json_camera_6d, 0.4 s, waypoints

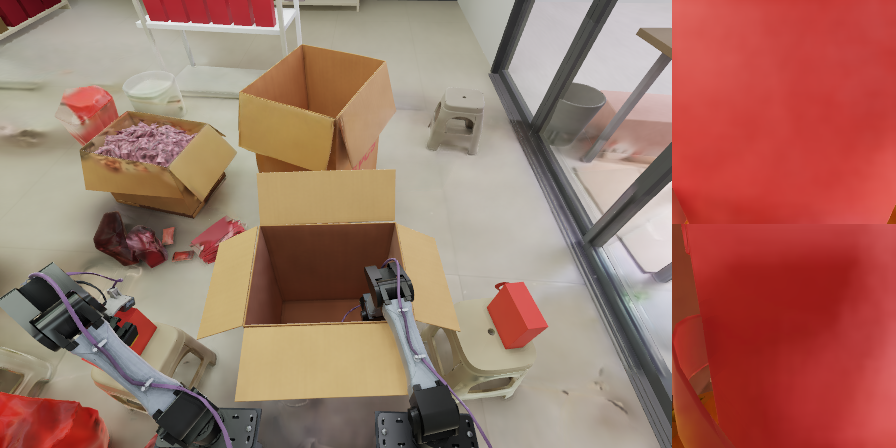R 110 446 1178, -11 71 70, -37 -68 63, 73. L -625 318 918, 2 65 76, 97 16 -17, 92. Camera 815, -1 -64 -77
{"right": {"position": [0.110, 0.446, 1.178], "rotation": [-0.921, 0.193, -0.337, -0.373, -0.680, 0.631], "gripper": 0.073}, "left": {"position": [-0.625, 0.318, 0.918], "rotation": [0.233, -0.739, 0.633, 0.972, 0.164, -0.166], "gripper": 0.092}}

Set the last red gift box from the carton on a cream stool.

{"right": {"position": [0.109, 0.439, 1.184], "rotation": [-0.923, 0.195, -0.332, -0.367, -0.701, 0.612], "gripper": 0.055}, "left": {"position": [-0.625, 0.317, 0.918], "rotation": [0.236, -0.738, 0.632, 0.972, 0.168, -0.167], "gripper": 0.093}}
